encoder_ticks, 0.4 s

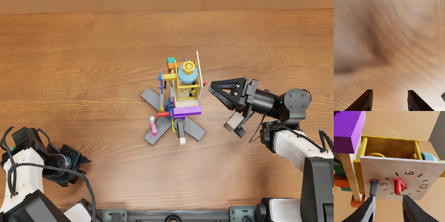R joints -1 89 30 69 -72 -84, 318 -94 258, 33 94 6, -11 -3 99, 30. L joints 35 77 34 -56 23 -26, 159 278 51, 11 -40 -91, 87 -41 28, 36. Camera 21 36 913, 34 -1 -94, -2 -100 0
2032,3057,2388,2831,1234,1096,30,2443,2919,2438,1410,2305,1750,36

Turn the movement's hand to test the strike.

2036,3053,2395,2841,1239,1092,30,2443,2919,2438,1410,2305,1750,36
